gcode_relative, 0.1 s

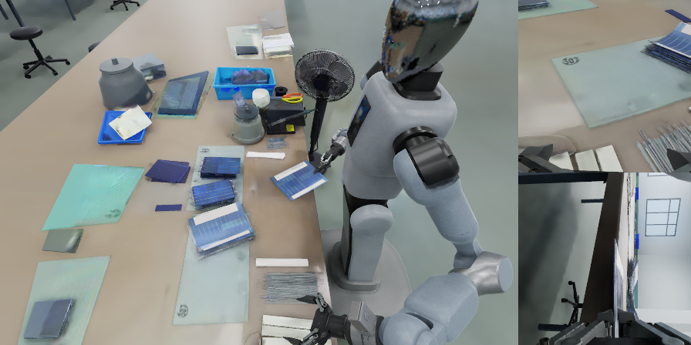R 160 -206 4, 63 77 -13, 9 10 99, 5. L 300 451 109, 75 -30 -60, -38 -93 -1, 103. Camera 369 714 927, 4 -70 -71, -100 -5 0

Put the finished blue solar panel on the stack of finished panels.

T1 G91 G1 X1.2 Y1.0 Z2.8 A0.5 B-0.4 C-0.1 S0.0
